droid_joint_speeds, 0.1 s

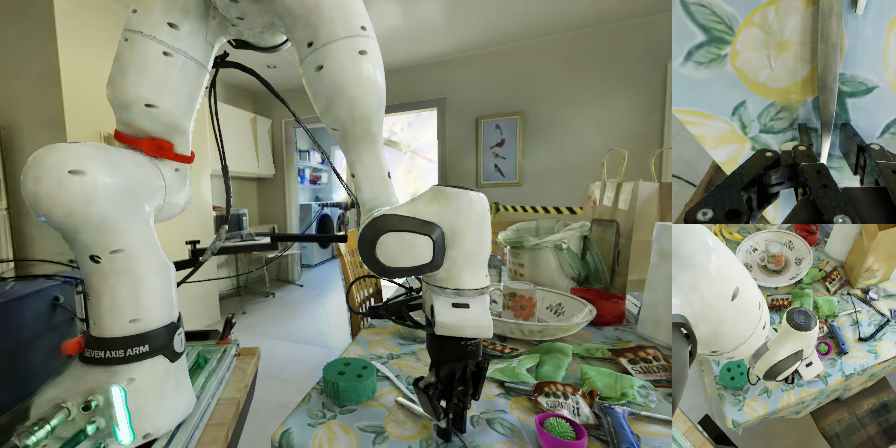R joints -3 21 -2 -144 4 164 52, 449 -48 19, 0 0 -100, 88 47 0, 25. Camera 264 -482 355, 6 99 -8, 100 -7 -4

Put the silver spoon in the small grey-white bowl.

[0.02, -0.15, -0.01, -0.06, -0.02, -0.08, 0.02, 1.00]
